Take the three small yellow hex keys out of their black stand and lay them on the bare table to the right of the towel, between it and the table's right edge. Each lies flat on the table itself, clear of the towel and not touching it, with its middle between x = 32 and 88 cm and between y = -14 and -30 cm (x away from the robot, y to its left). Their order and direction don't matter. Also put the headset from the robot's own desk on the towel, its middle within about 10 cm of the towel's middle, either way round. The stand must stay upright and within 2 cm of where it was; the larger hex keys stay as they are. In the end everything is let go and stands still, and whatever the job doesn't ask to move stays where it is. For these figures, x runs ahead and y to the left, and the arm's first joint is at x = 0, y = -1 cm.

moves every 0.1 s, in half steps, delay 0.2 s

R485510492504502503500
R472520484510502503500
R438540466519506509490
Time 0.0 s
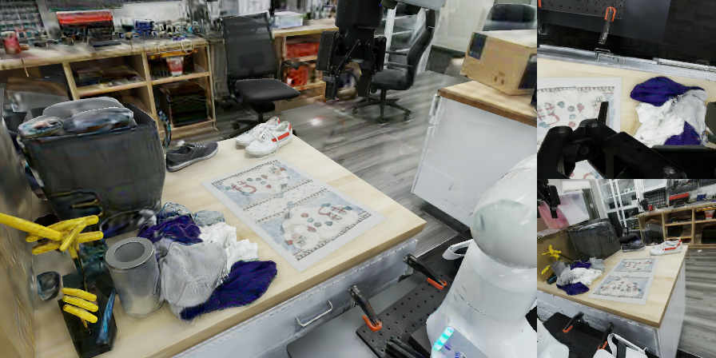C532 R535554397495598480423484439088e619500323

R412554446526508514490
R393570427534510519485
R384580416540512519493
R382584416542514522486
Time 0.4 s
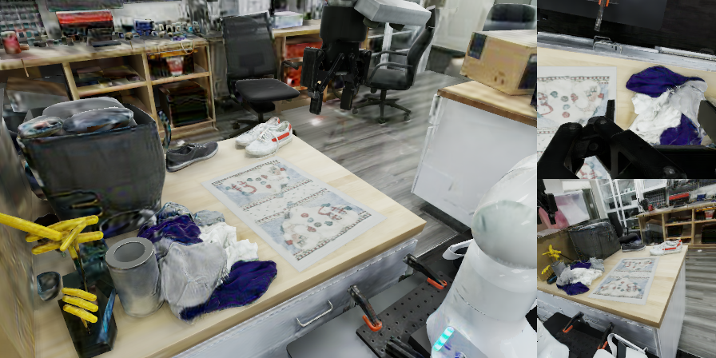C532 R523561392491599491423487438076e620501320

R382586418543516524492
R381584422541516524487
R381582424541516524494
R377578425539514523490
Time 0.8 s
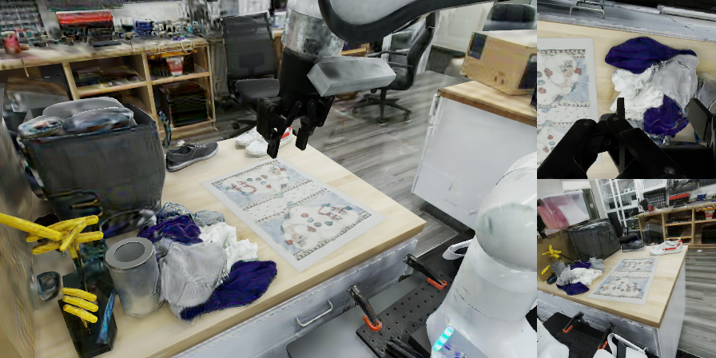C532 R506572381483598511421493440061e622505313

R372576427536514521495
R368572430534514519491
R361570435534512519500
R353564436532512516494
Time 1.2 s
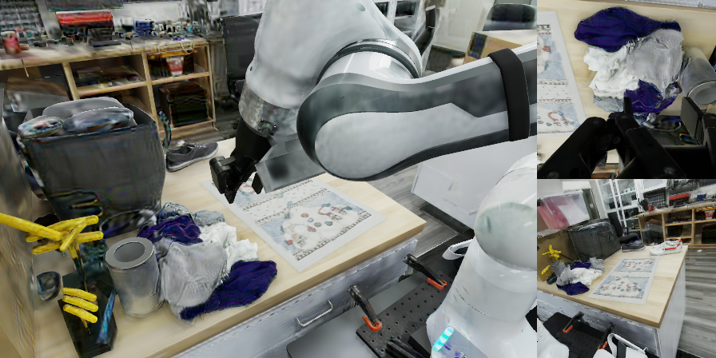C532 R488584367473591533418496443049e616507307

R346558431532510516500
R346552429528510516500
R348546430528510516500
R364534442526510514500
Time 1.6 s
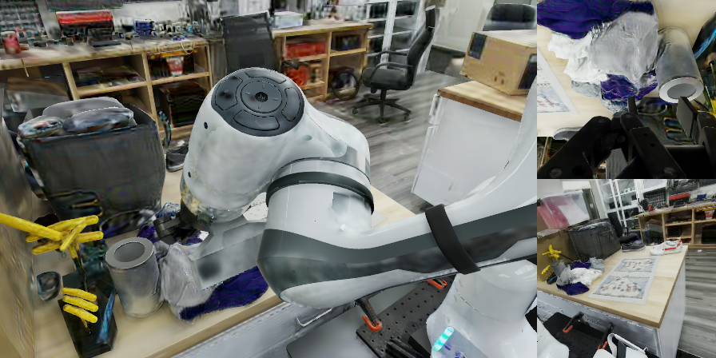C532 R468596356468581549415499447043e600511298

R379526452529510512500
R407518470525508509500
R432512481522508505500
R458506495516506502500
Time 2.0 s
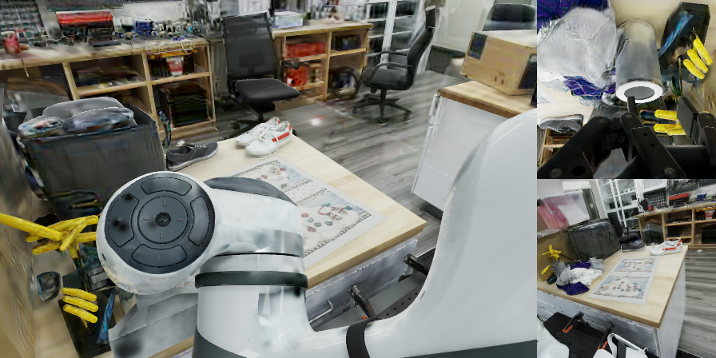C532 R448603344464573558414498449043e584522289

R474500501510506501500
R485498504506506499500
R489498505504504499500
R492498503
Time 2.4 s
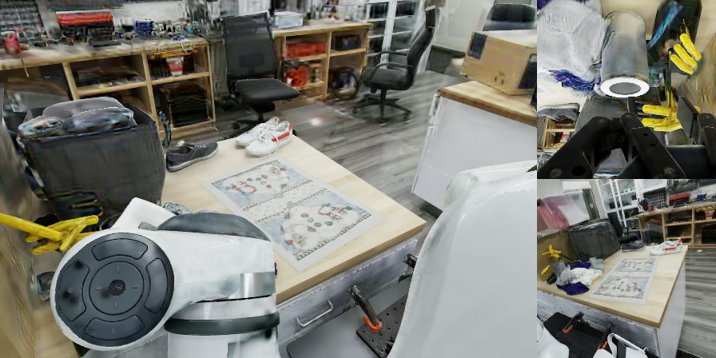C532 R444604343463569563413499450043e580528285

R492500503
R494500503
R494500503
hold
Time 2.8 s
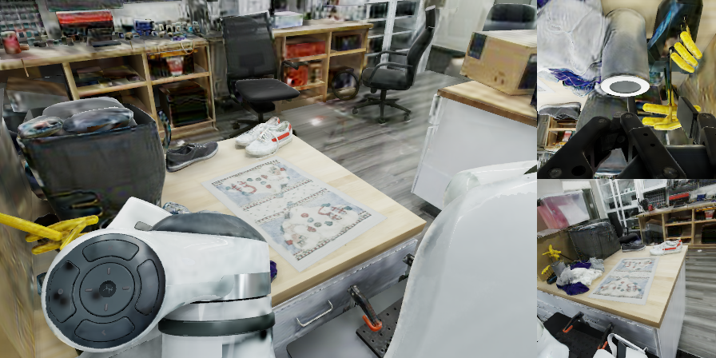C532 R443604343464569563413500451043e579528284

hold
hold
hold
hold
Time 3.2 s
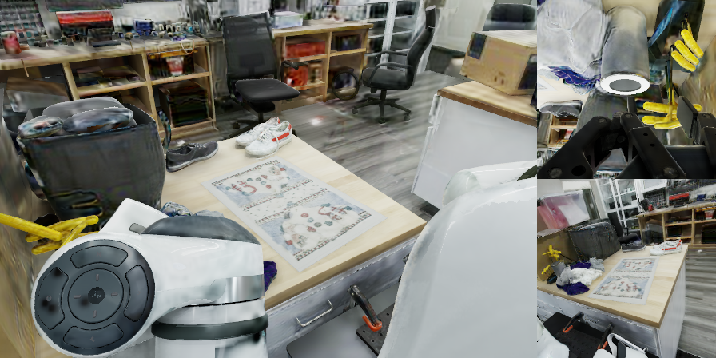C532 R442604343465568564412500452043e578529284

hold
R497516494506502503500
R491532489513504508500
R475564477526508514500
R459586470540510519500
R436600463551514523500
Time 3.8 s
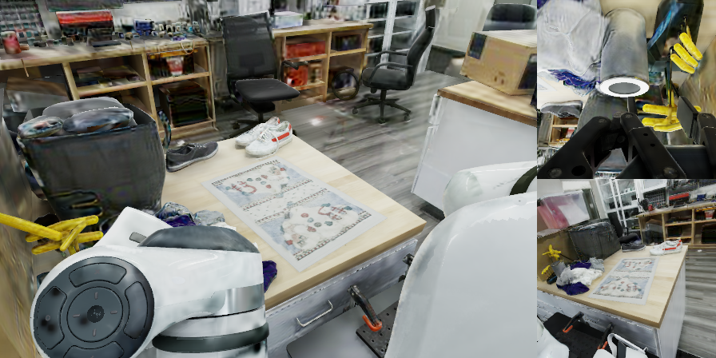C532 R442606342465567566412500453043e578533282

R419604459559516526500
R411588458555514523500
R407570458548512520500
R418544465536508517500e425620520
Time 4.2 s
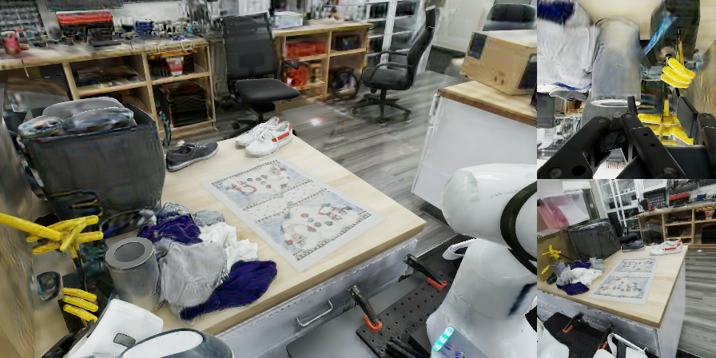C532 R435624334466546582408501461043e572558275

R431520469525504511500e432564527
R453500476511502508500
R470486480
R482480484
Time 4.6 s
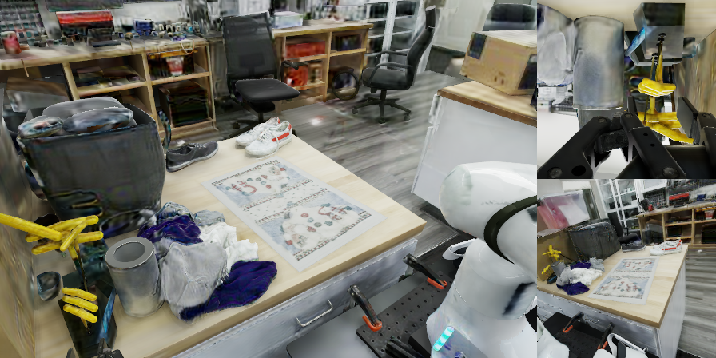C532 R427632331466529589407501464043e564576276

R492482485
R496482487
R497484490
R499488496
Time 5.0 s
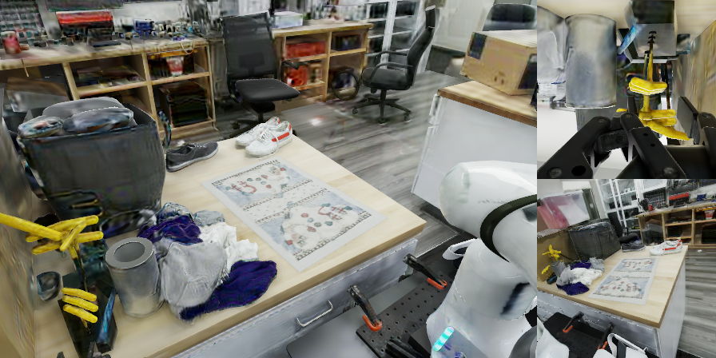C532 R424632329466528590406500465043e561577277

R500492498
hold
hold
R502504502
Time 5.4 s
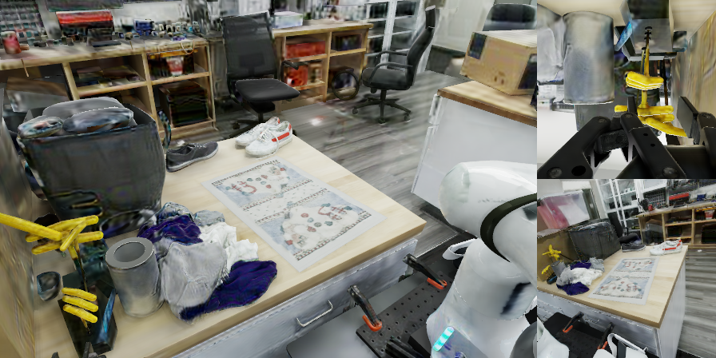C532 R424630328466529590406499465043e561576277

R502504502
R502504502
R502504502
R502504502
R502504502
R502504500
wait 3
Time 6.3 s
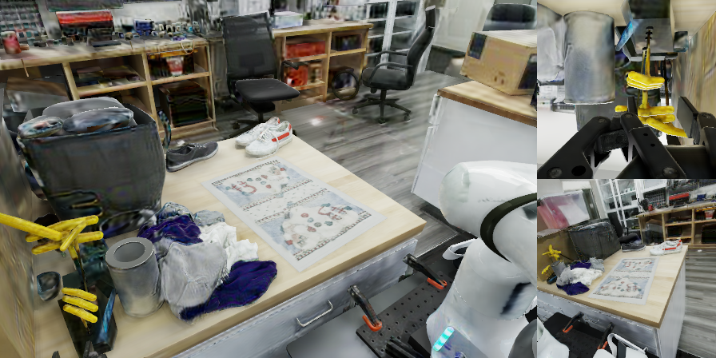C532 R424630329467529590406500465043e561576277

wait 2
R495518507
R492538515
R479570534
R467594548e447532531
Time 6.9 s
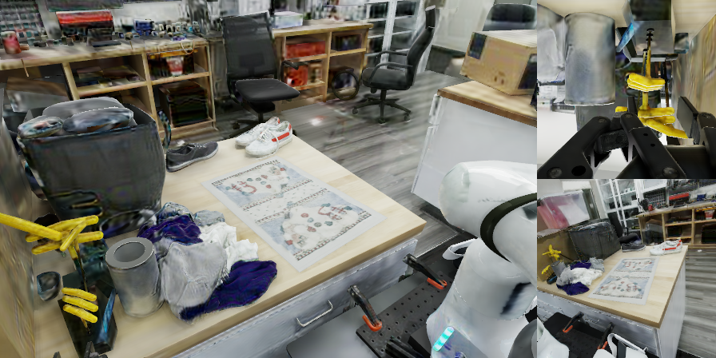C532 R425632329467530590406501465043e560576278

R453592562e437532538
R446580572501496506500
R445550569499498506500
R449528564499498508500
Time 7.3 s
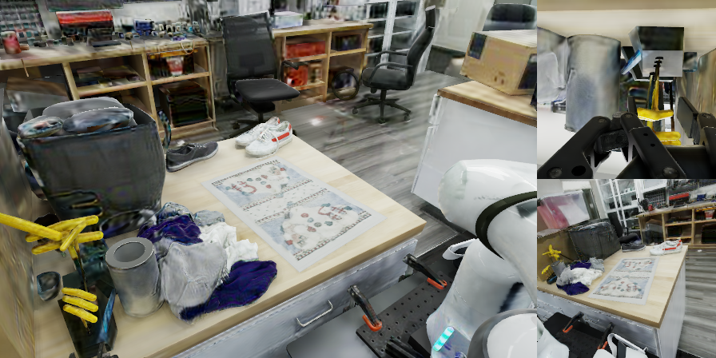C532 R423643337468530590406503466043e556579280

R455514555499496508500e453498534
R458508547499496508500e458488531
R465508540497496506500
R472506533493498505500
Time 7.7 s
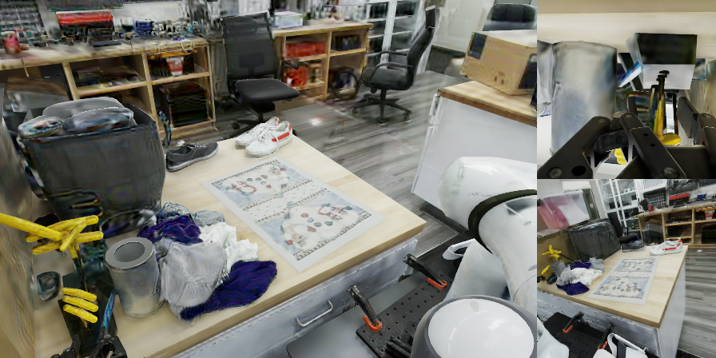C532 R418647348468528590406503466043e549581285

R478504515493500505500
R483504504493500505500
R487506494493498505500
R489506492496498503500
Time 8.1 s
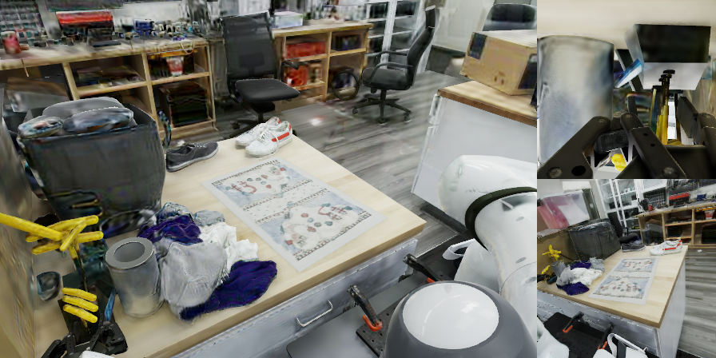C532 R415647354467527590406503465043e545580288

R491506493496498503500
R491506495496500503500e489486509
R492506497496500503500e489486509
R494504499
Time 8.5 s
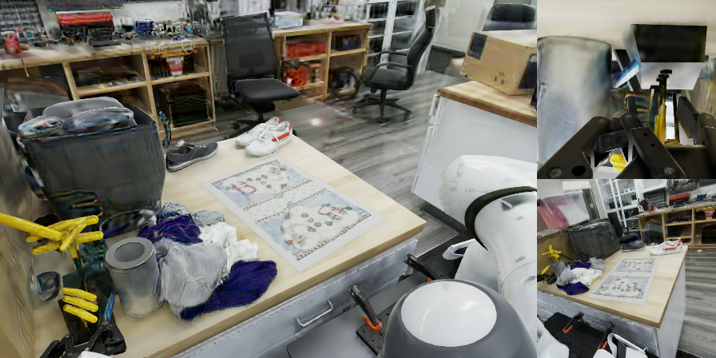C532 R414647354467528590406502465043e545580288

R496502501
hold
hold
hold
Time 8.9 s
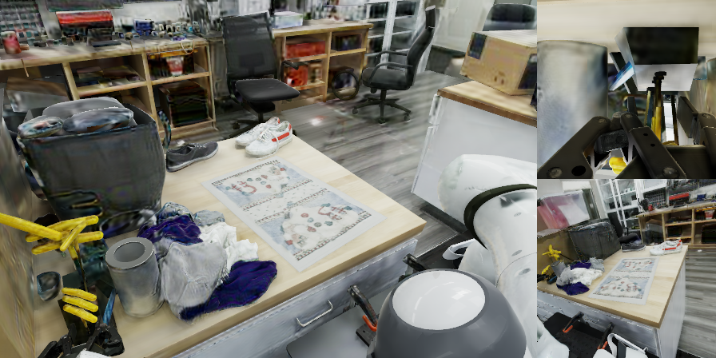C532 R413647353467529590406500465043e544578289

hold
hold
hold
hold
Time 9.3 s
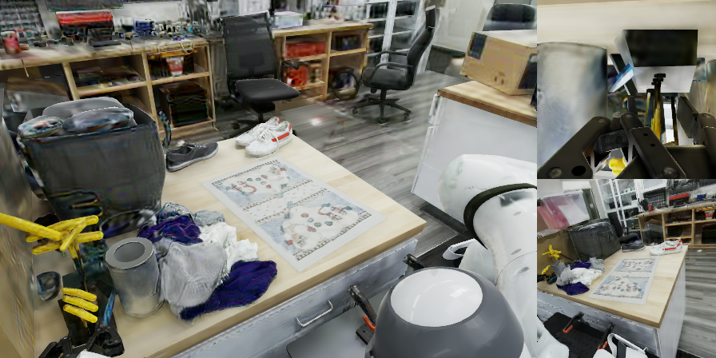C532 R413648353467529590406500465043e543578289

hold
R500498502500500500460
R500498502500500500460
R500498502500500500461
R500498502500500500471
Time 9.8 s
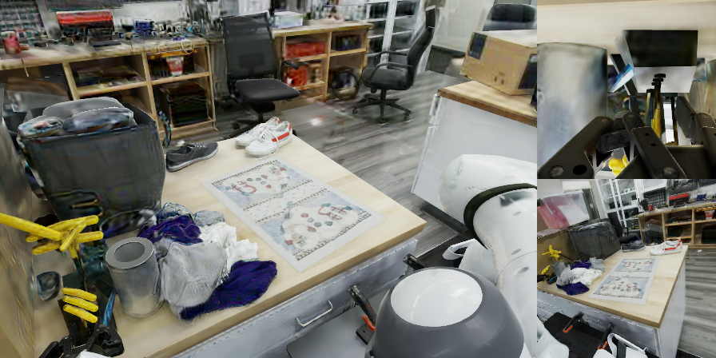C532 R413648353467529590406500465030e543578289

R500486502500500500480e496474503
R500474502500500500490e496464501
R504464501
R506456499
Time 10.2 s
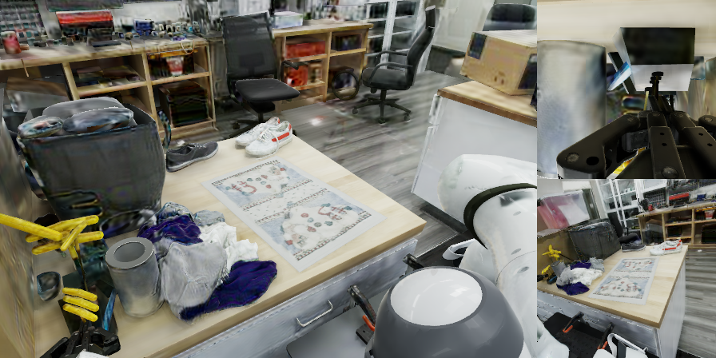C532 R413647353466528590407501464004e543577289

R514448486
R519442476
R524432473
R527422475
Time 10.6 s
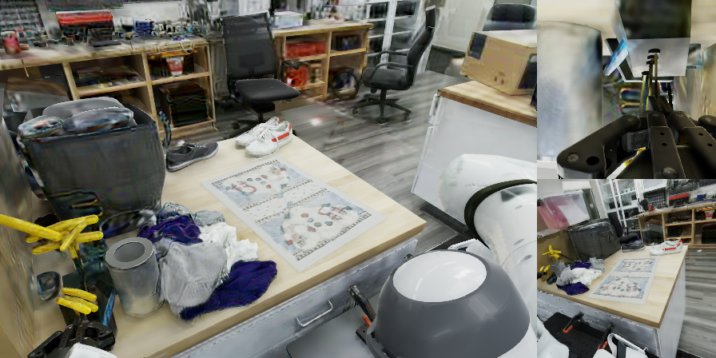C532 R412640352465529589407499464004e544572289

R528438486503504496496
R529458496505504495496
R526478501505504495496
R524488505505504495496
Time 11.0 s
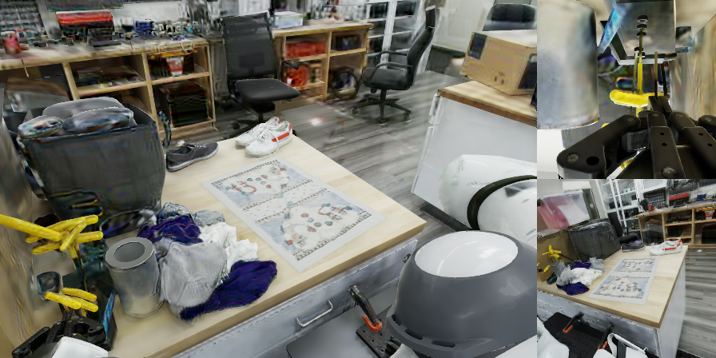C532 R412633348464530588407497463004e545567288

R522490505505504495496
R520488503505502495496
R518488500504502497496
R512490500
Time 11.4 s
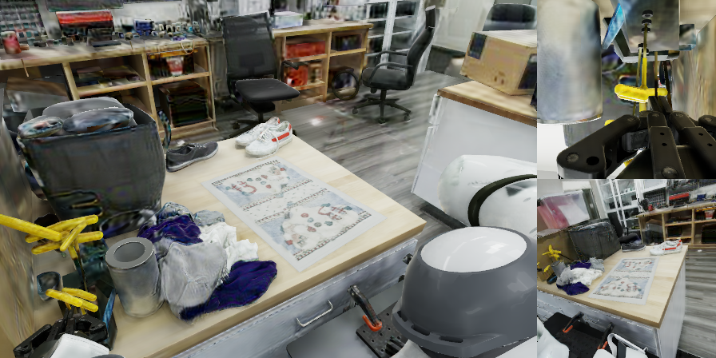C532 R413632349465530589407498464004e546565287

R508494499
hold
hold
hold
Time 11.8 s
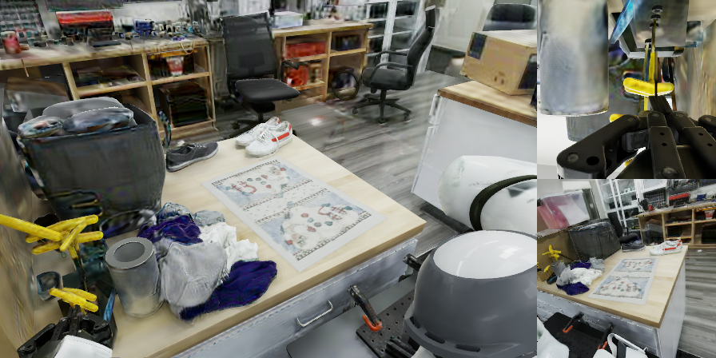C532 R415631348466528590407500464004e548565286

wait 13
R512488502497504504496
R528474502497510508496
R566442505493520519496
R600416507492528527496
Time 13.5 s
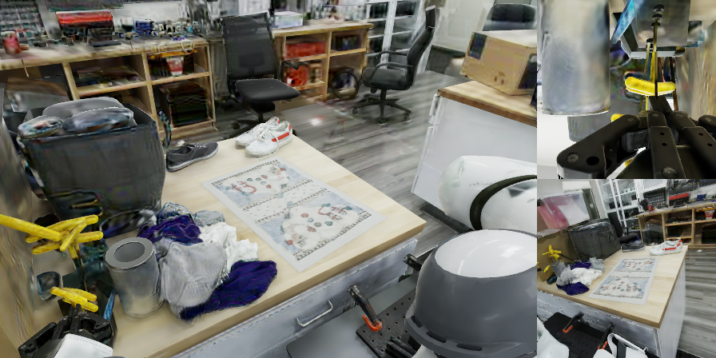C532 R416630349467529590406499466004e549564285

R636400522491536537496
R659398537488542543496
R666416572488544545496
R664436602488546547496e589458467
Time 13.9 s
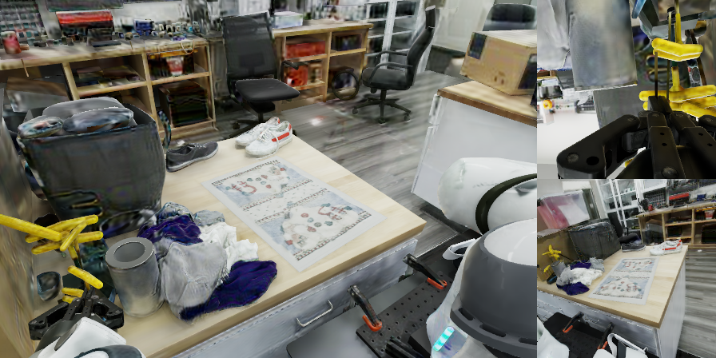C532 R429617351477528593403483481004e556558282

R655456629488546545496e570474477
R646466644490544545496
R634472649492542547496
R626476648492538549496
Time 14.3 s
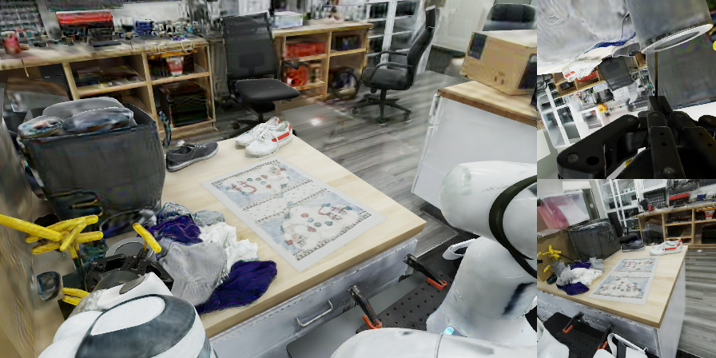C532 R448609365492531595406466503004e565552278

R618482649492538549496
R614488648492536549496
R607494649490536547496e487494508
R601500652490536547496e470494516
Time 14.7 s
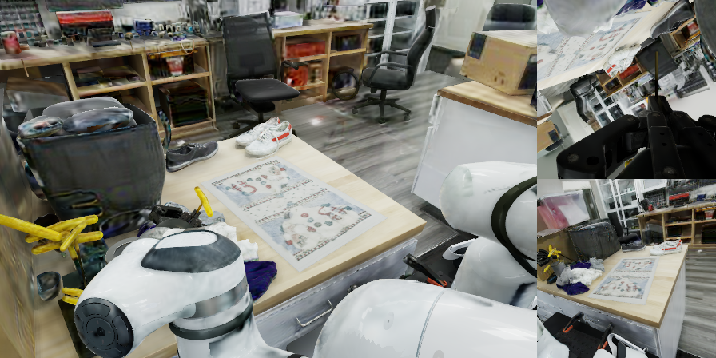C532 R466607389506535593419447525004e566551279

R594504658492536547496
R588504661494536546496
R583510664494536546496
R579514664494536546496
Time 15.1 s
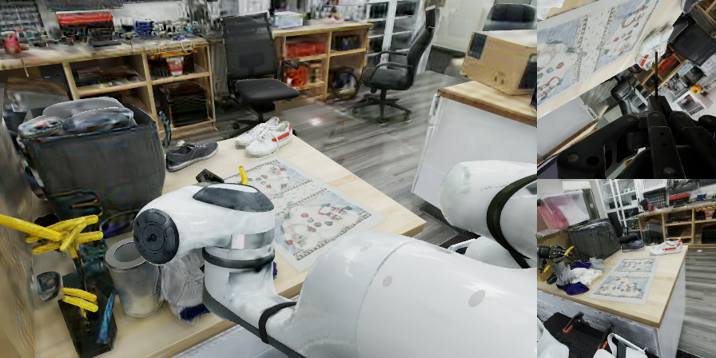C532 R482608412517543589438435543004e560549282

R574520661492536545496
R570526660492536545496
R564536658490536545496e402472616
R558546657490534543496e404472633
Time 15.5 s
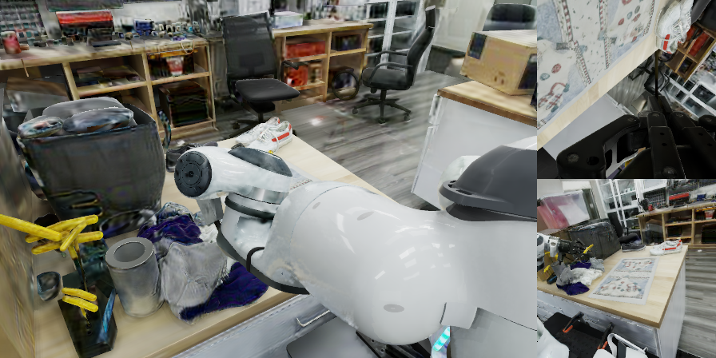C532 R495610438524550583461426555004e546548292

R550548658493534541496
R543548661493532541496
R541548663493532541496
R539546664490532543496
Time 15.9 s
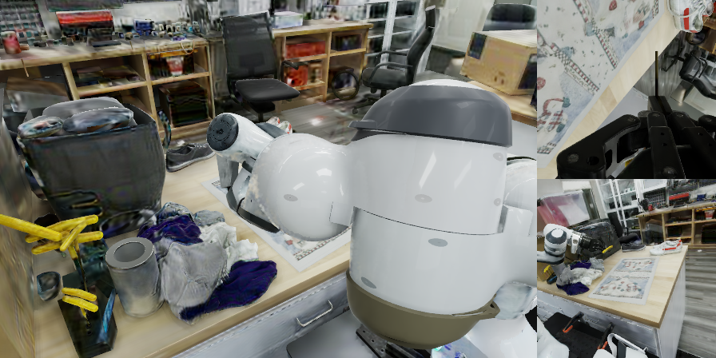C532 R508616463530558576487424564004e532545311

R537546664490532543496
R535544664492532543496e479484693
R533544666492532543496e493494691
R533544666493532541496
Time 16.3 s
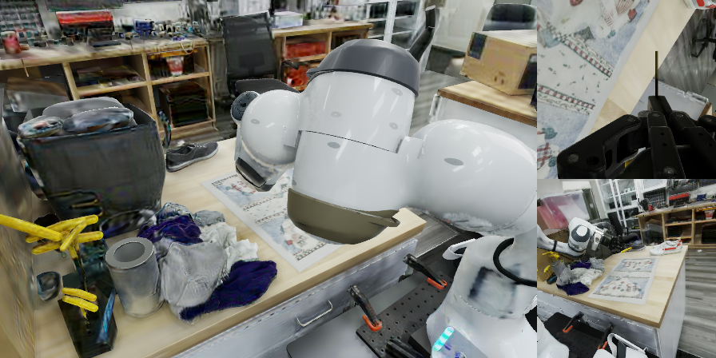C532 R519624491531568566515428567004e523542342

R532546668493532541496
R534548668491532539496
R535550666489532539496
R534550668489532539496
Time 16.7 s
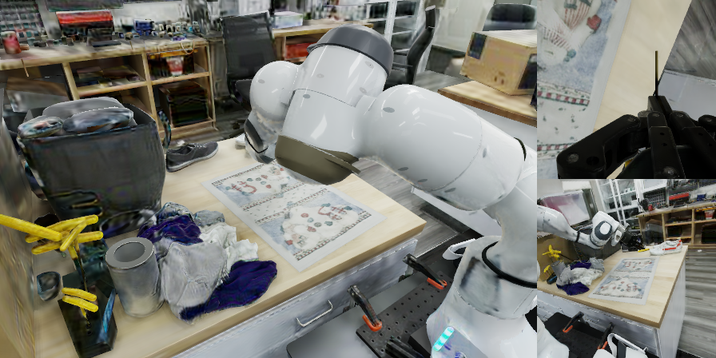C532 R529630516528576559541435564004e525543370

R532562659491532537496
R528578653492530533496e566608656
R519606619495526524496e552630624
R508632592496518516496
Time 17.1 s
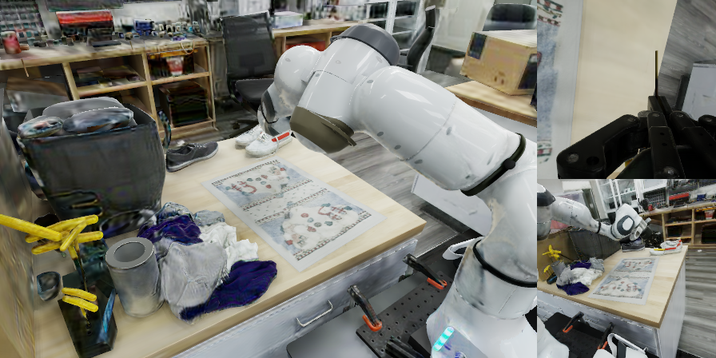C532 R537634537522583551560447561004e532547392

R493644556499512506496
R488642533500508502496
R486614518
R486586514e506588515
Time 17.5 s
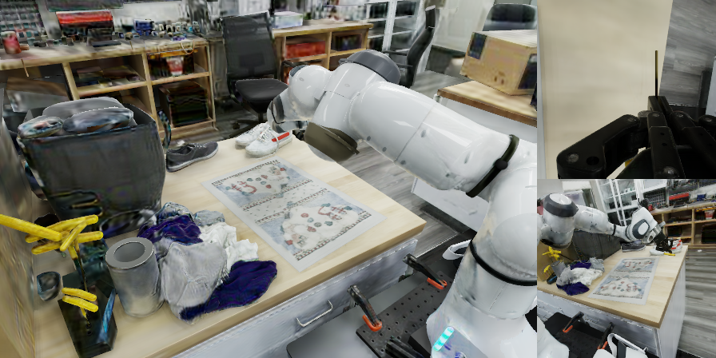C532 R541648550519587547569455556004e540560407

R488552513e503562508
R492528513
R495516509
R497510506
